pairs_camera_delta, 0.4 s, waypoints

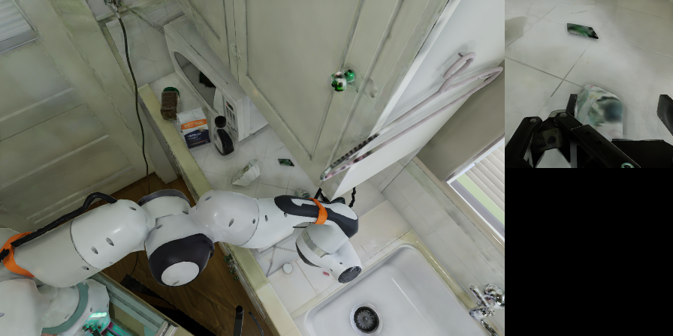R 197 101 1121, -16 -52 84, 98 -19 8, 75. Camera 1084, 0 -45 -89

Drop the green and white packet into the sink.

position x=-23 y=-1 z=+25 rotation rx=-0.2 ry=+0.3 rz=-0.4 grip=+2
